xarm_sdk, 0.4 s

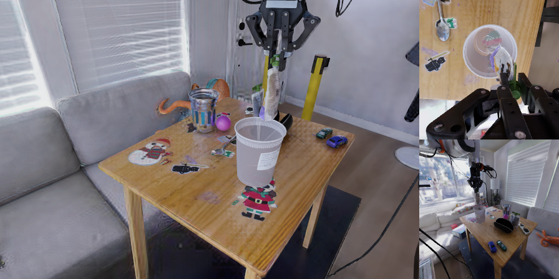R 514 81 288, -3 0 -100, -100 -3 3, 18. Camera 328 593 433, 48 -71 -52, -83 -56 1
arm.set_servo_cartesian([514.1, 80.9, 288.0, 178.3, 0.1, -88.2])
arm.set_gripper_position(170)

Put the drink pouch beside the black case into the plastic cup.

arm.set_servo_cartesian([511.1, 80.9, 234.3, 178.2, 0.1, -88.0])
arm.set_gripper_position(0)
